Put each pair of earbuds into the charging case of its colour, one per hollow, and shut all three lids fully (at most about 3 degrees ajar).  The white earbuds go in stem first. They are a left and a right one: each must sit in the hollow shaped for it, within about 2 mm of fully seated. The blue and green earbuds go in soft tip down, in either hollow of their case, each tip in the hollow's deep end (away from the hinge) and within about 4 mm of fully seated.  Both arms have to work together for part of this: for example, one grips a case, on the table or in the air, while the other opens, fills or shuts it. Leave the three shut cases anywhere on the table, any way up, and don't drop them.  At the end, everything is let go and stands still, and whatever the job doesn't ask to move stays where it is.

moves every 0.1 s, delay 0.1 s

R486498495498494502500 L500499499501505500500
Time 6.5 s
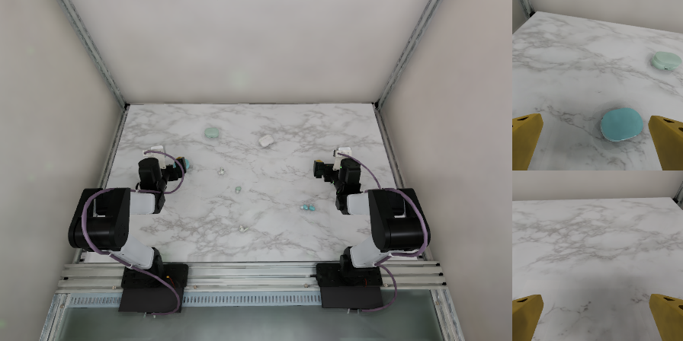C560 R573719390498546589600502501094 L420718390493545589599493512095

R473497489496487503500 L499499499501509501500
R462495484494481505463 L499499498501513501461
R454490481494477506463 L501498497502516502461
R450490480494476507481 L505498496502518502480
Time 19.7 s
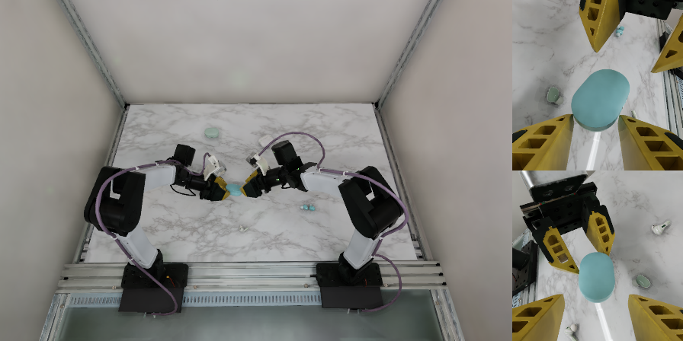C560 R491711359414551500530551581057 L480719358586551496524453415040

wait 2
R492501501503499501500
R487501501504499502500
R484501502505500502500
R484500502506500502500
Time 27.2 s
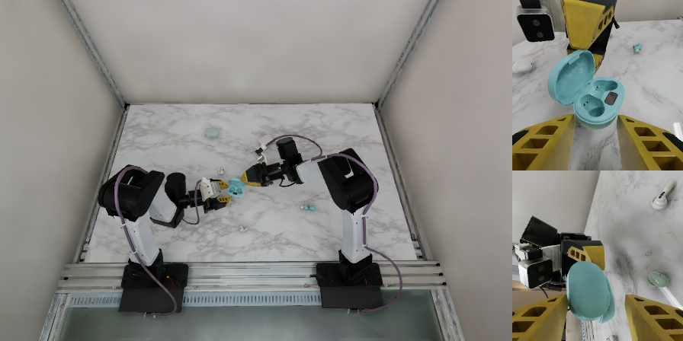C560 R490716366405525482519593532051 L481722358592523530528512405037

R508486497504499501500
R505485497505498502500
R502484496505498502500
R501484496505498502500
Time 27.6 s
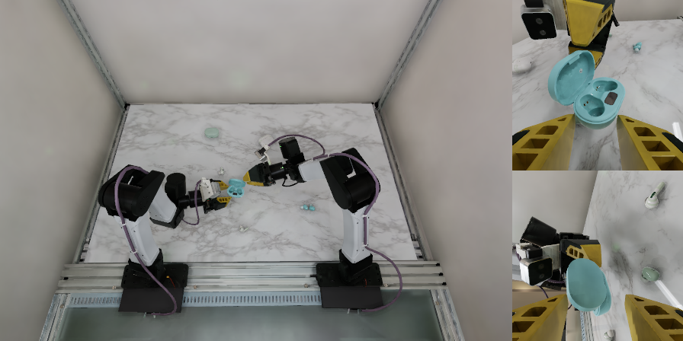C560 R492716367405526483520593531051 L481723358592524530528512405037

R501484496505498503500
R501483497505498503500
R500485497505498502500
R500491498503499501500
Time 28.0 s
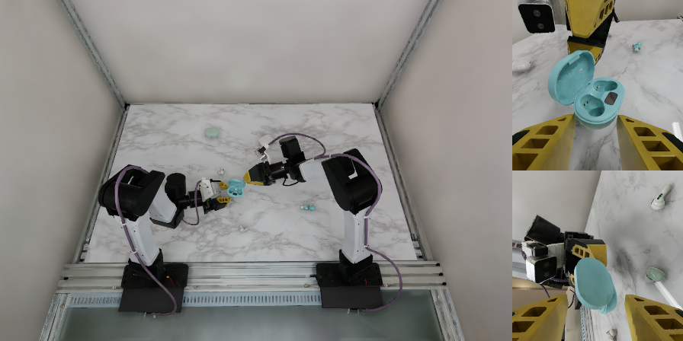C560 R492713366405525482518592534051 L481723358592524530528512405037

R500498499
R500502499
R500502499
R500502500
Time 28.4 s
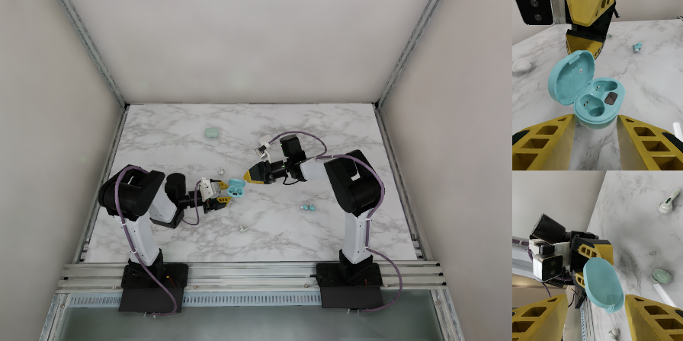C560 R492712366405525482517592536051 L481722358592523530528512405037

R500502500
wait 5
R490495507
R480489515
R472483523
R469486524
R478502514494501497500
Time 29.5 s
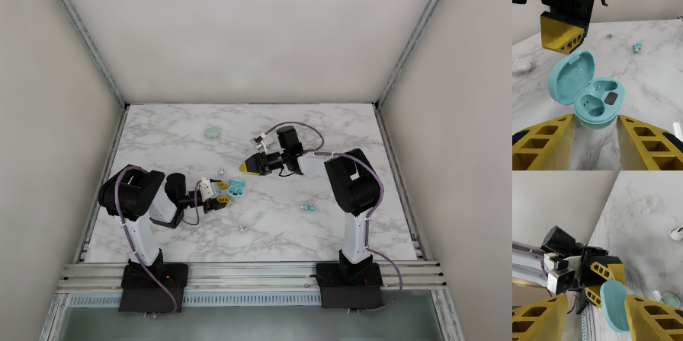C560 R487703372404522483513590542051 L481722358592523530528512405037

R489515507492502495500
R497521502492502494500 L515495497497501502500
R498520502493502495500 L529491494494502503500
R497516503495502496500 L530490495493502503500
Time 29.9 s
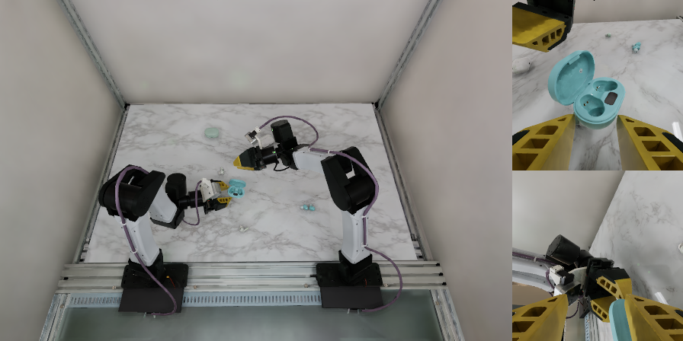C560 R484701374404522481513591540051 L481723358592524530528512405037

R497515504496502496500 L531495501492499504500
R497513503497502497500 L531506505489497505500
R498507502498502498500 L531511505489496506500
R498502501 L526518505490496505500
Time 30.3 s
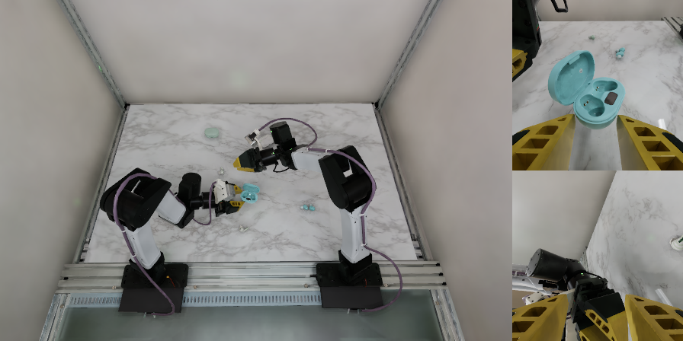C560 R484705374405524482516592536051 L494721352594528520519507402037

L517524507491495505500
L512526508493494504500
L511516509497495502500
L512506512501496500500
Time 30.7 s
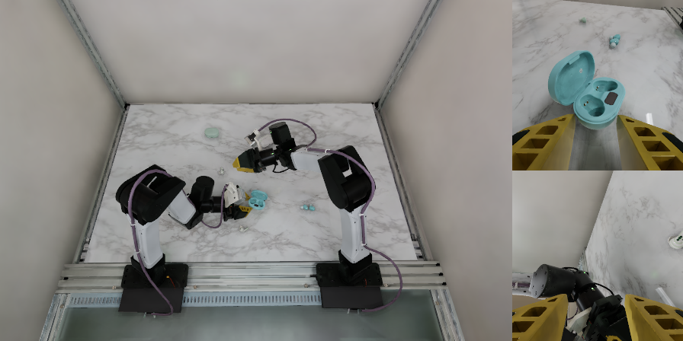C560 R484706374405525482518592535051 L499730350592536517519497402037

L511499514503496499500
L509498514504496498500
L507500512503496498500
L505499512503496499500
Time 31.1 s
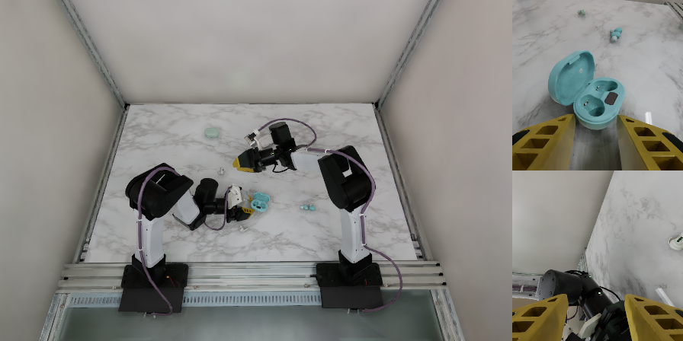C560 R484706375405525483517592535051 L501734350591537517520496402037

L505497512503497499500
L505496512504497498500
L505498511503497498500
L505499511503497499500
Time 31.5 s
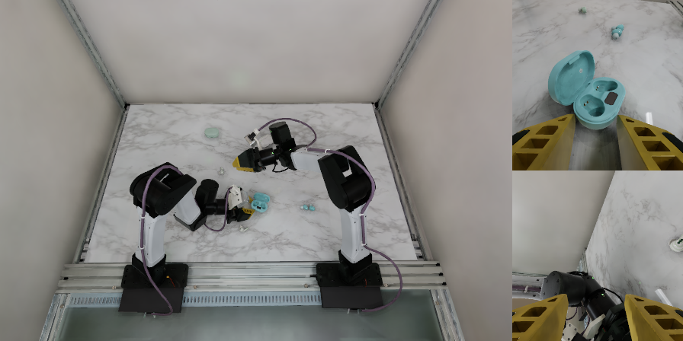C560 R483705375405524483517592536051 L501735350591536517520497402037

R501501499 L504499510502497499500
L504499509502497500500
L504499509501497500500
L503499509501497500500
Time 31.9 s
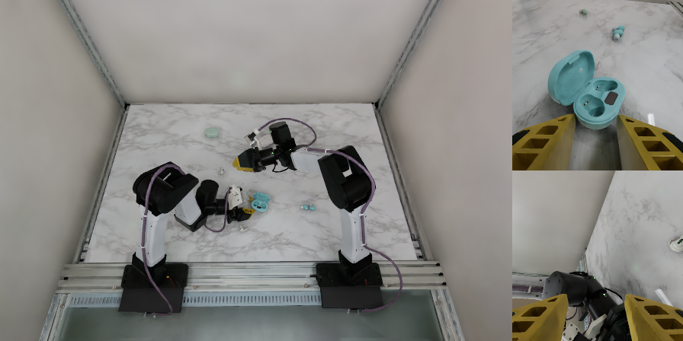C560 R483705375405524483517592536051 L502735351592535518520498402037

L503499509501497500500
R500501499 L503499509
R500501499 L503499508
L502499505
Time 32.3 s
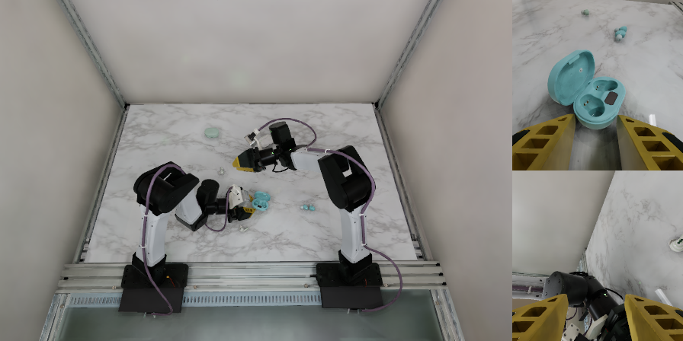C560 R483705375405524483517592536051 L502735352592535519521498402037

L501499503
hold
hold
hold
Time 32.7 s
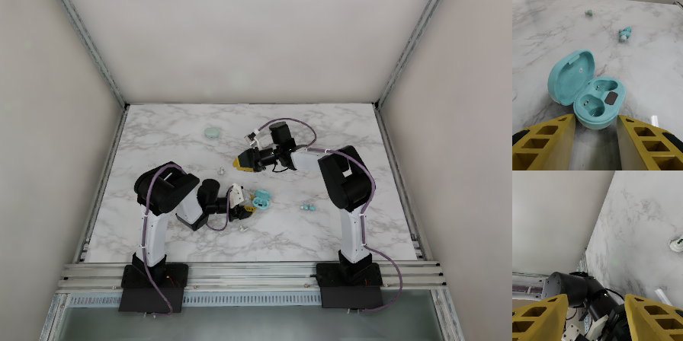C560 R483705375405524483517592536051 L503735353591535521523498403037

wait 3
R502497499499506495500 L500500499500500500515
R503493499499512490500 L500500499500500500515
R507487498499518486500 L500500499500500500509
R510475499502521485500
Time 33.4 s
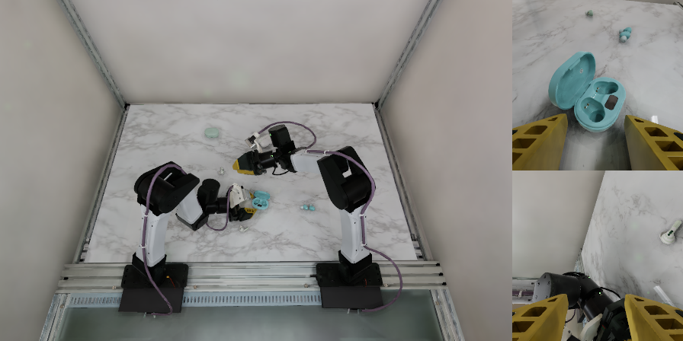C560 R484709373406530486525592532051 L503735353591535521523498403051

R516470500503523485500 L495496499
R520475501503524483500 L491491498
R526486499500525482495 L484482496
R530493496499526481495 L477472493
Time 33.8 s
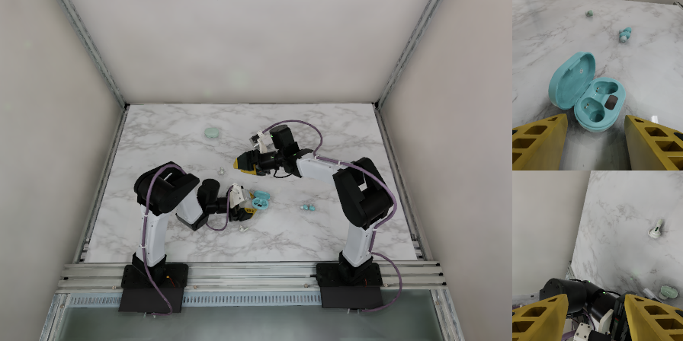C560 R487702372410543505543586528051 L502734353591535521523498403051

R534496494498526481492 L480476493
R537495493499526481493 L488488492499503500500
R540494493500526481500 L494503488497504502500
R543496492500526481500 L494507488496504503500
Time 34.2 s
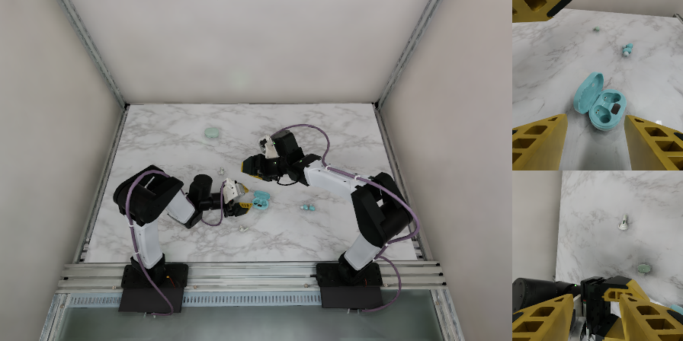C560 R493702368420557519560578517042 L499726355591532525526501403051

R545499490500526481500 L494506489497504502500
R547502489500526481500 L494504490498504502500
R549504489500527480500 L495501492499503501500
R551505489500527480500 L498498496
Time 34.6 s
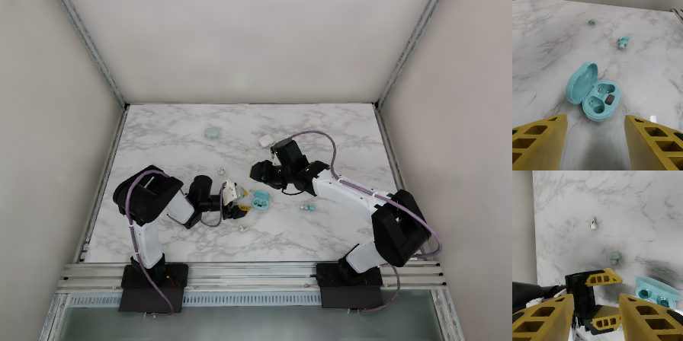C560 R503703363439571534576565500041 L497729352591536521524498403051

R553506489500527480500 L500496498
R554508489501527480500 L500497500
R555509489501527480500
R554510489501527480500
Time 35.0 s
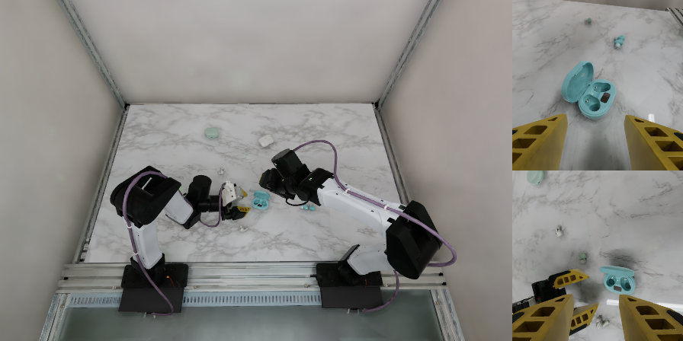C560 R514706357461581543584551482041 L497728351591535520522498402051

R555511489502528480500
R555511488502527479500
R554512489502527479500
R553512491503527479500
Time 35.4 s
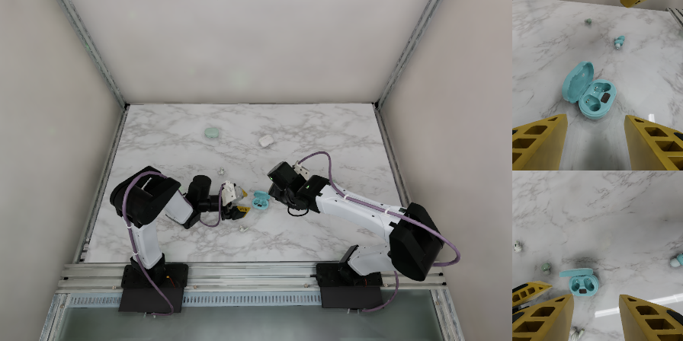C560 R524712353485587547586535463041 L497728351591535520522498402051

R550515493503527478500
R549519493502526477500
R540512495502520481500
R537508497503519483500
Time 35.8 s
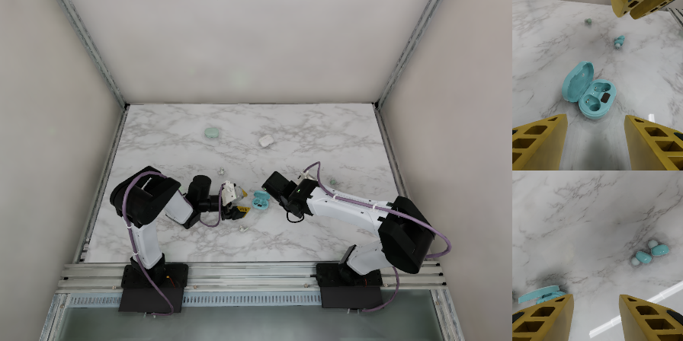C560 R532718350506588547582523447041 L497728351591535520522498402051

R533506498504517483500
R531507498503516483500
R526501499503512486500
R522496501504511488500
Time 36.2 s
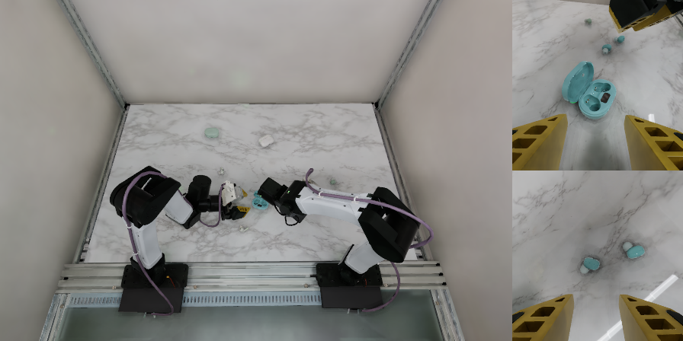C560 R538725348525587543574511434041 L497728351591535520522498402051

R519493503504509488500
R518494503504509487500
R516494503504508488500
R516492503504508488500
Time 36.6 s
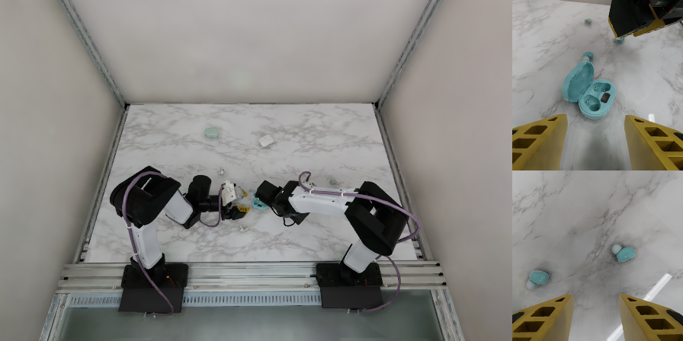C560 R541728348534585540569507428041 L497728351591535520522498402051

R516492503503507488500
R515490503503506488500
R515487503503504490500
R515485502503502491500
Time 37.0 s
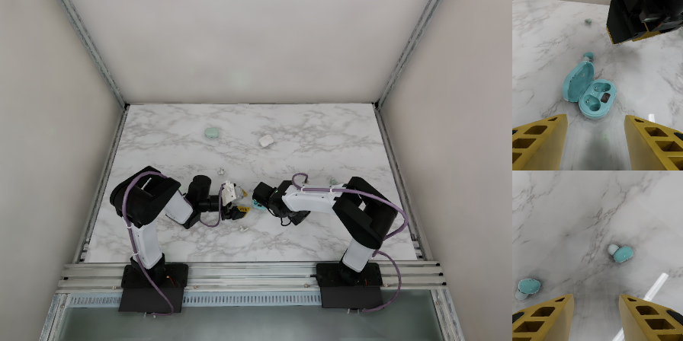C560 R541731348539584538564504423041 L497728351591535520522498402051

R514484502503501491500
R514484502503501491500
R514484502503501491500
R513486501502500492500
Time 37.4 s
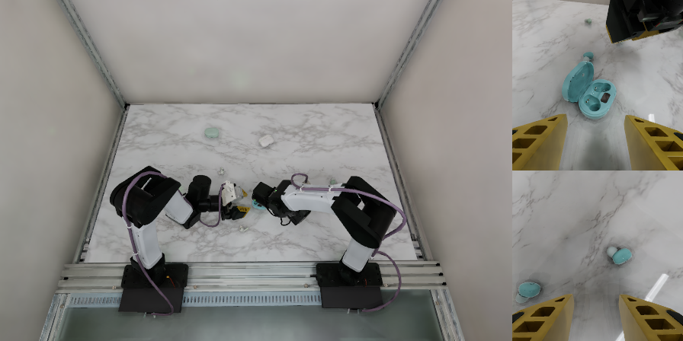C560 R542730349541583538563504423041 L497728351591535520522498402051

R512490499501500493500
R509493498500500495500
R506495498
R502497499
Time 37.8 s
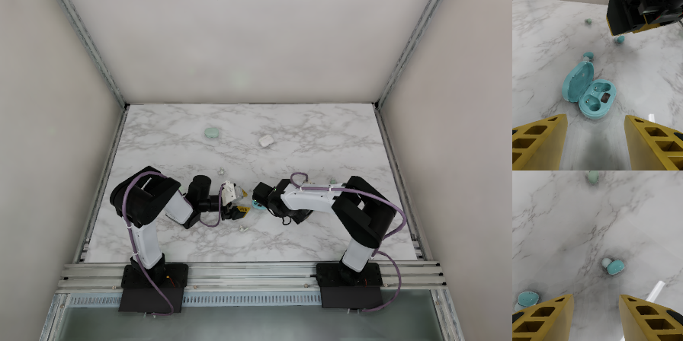C560 R545727349546579539563502422041 L497728351591535520522498402051

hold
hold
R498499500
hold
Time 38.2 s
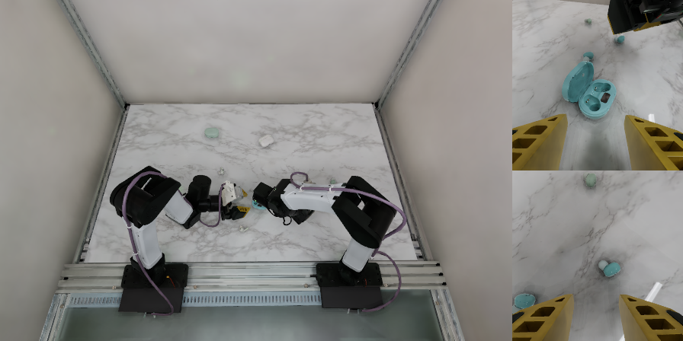C560 R545727349547579539563500423041 L497728351591535520522498402051

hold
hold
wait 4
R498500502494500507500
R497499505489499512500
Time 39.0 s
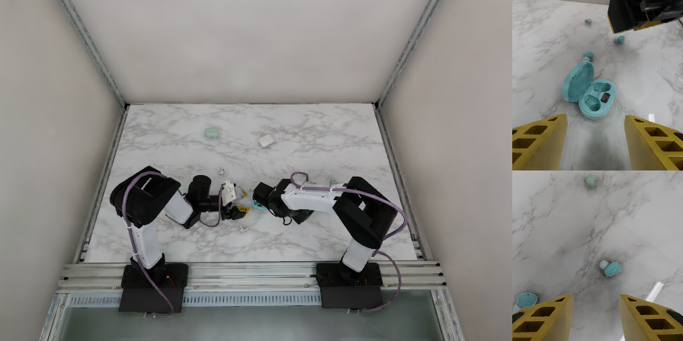C560 R545727349547579539563501423041 L497728351591535520522498402051

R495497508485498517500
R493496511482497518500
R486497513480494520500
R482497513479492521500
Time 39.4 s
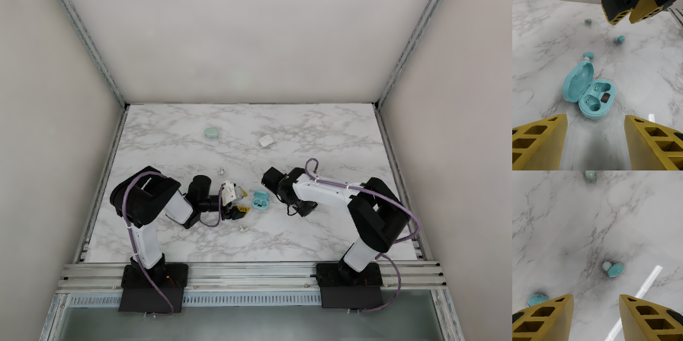C560 R546724351537588530561502420041 L497728351591535520522498402051

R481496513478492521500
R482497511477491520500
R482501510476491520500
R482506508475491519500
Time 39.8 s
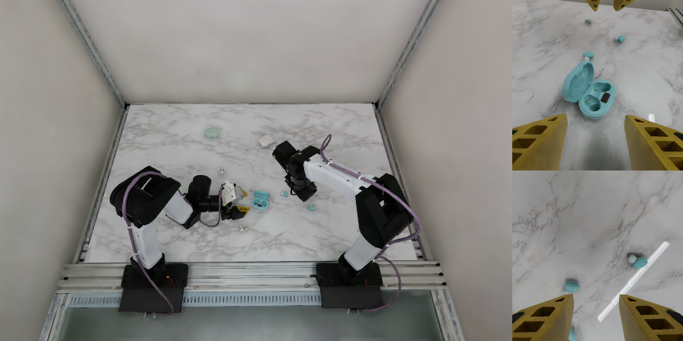C560 R541718360514598517561505421041 L497728351591535520522498402051

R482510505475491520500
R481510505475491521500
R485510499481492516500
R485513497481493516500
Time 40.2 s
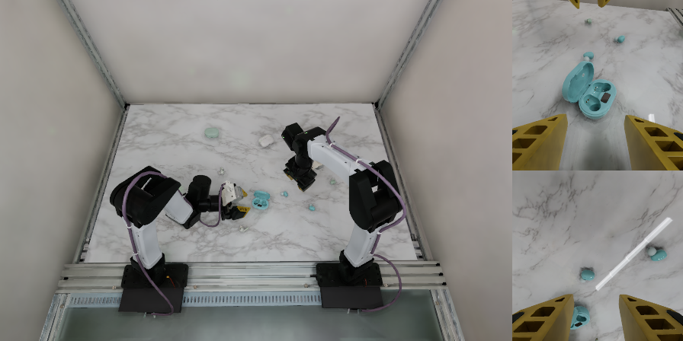C560 R538718366495600499564502423041 L497728351591535520522498402051

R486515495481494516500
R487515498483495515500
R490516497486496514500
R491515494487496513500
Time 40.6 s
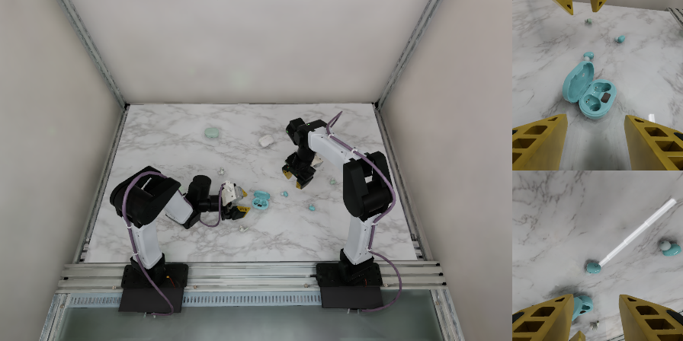C560 R536720367484598487566500425041 L497728351591535520522498402051

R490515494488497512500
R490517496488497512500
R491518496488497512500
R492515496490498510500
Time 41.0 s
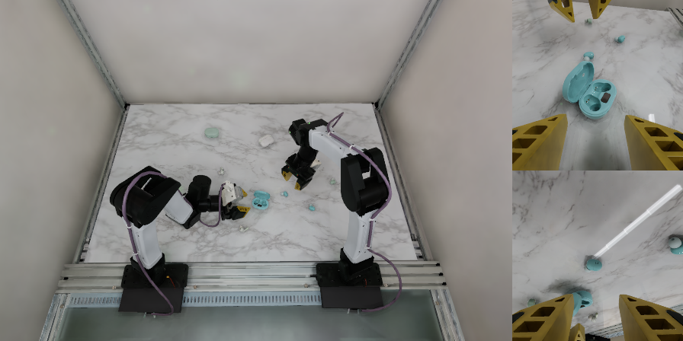C560 R534722366477595479568500427041 L497728351591535520522498402051

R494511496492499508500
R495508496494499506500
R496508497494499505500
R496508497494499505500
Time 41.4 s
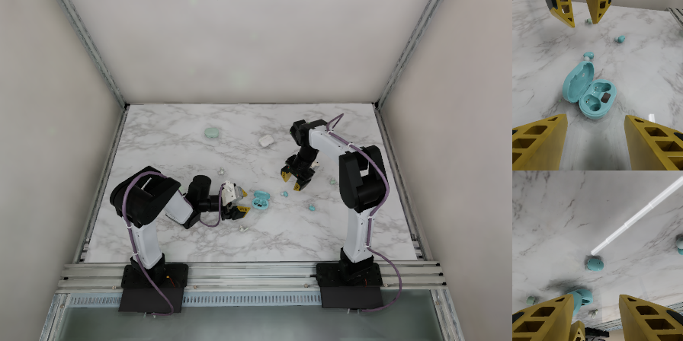C560 R533723366473593476569501427041 L497728351591535520522498402051

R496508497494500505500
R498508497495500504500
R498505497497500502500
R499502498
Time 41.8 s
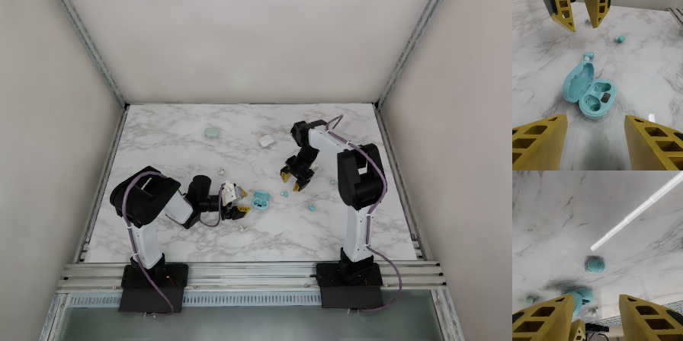C560 R533725366470591472569501427041 L497728351591535520522498402051

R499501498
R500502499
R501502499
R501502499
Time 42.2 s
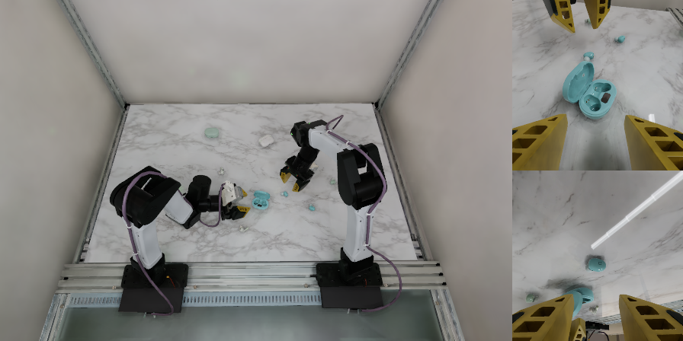C560 R532725365469591472569501427041 L497728351591535520522498402051

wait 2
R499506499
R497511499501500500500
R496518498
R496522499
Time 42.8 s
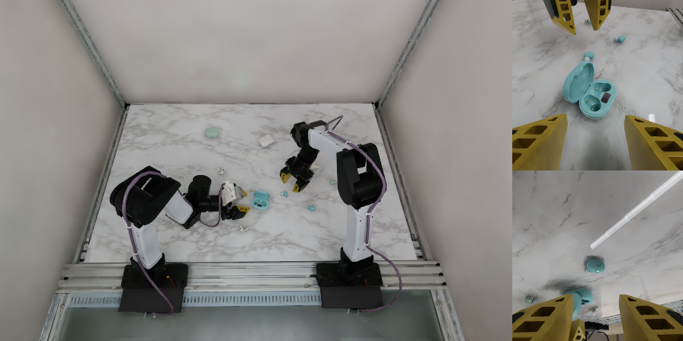C560 R532726365469591471569500427041 L497728351591535520522498402051

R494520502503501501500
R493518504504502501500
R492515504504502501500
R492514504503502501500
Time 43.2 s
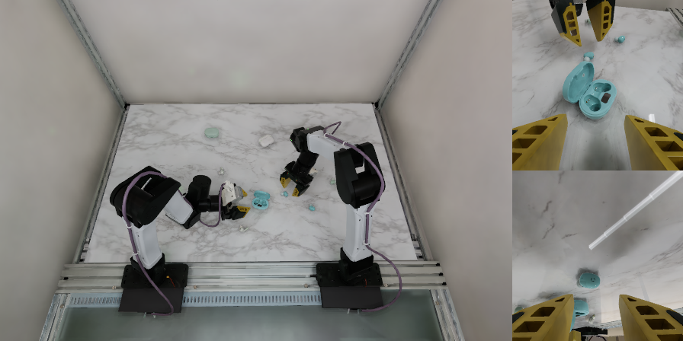C560 R533731363470591470569499427041 L497728351591535520522498402051

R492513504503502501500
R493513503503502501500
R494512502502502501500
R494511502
